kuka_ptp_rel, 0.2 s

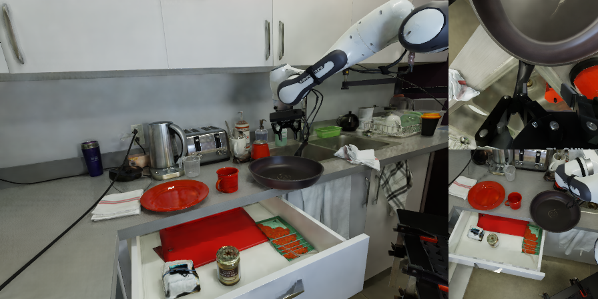R joints -17 27 -6 -90 -18 121 65, 628 -326 328, -5 -32 -95, 97 21 -12, 61. Camera 355 708 568, 51 -82 -26, -86 -51 -7

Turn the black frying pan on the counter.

PTP_REL {A1 -0.43, A2 -0.37, A3 -2.54, A4 -0.96, A5 -1.50, A6 1.91, A7 5.12}
GRIP(63.1)
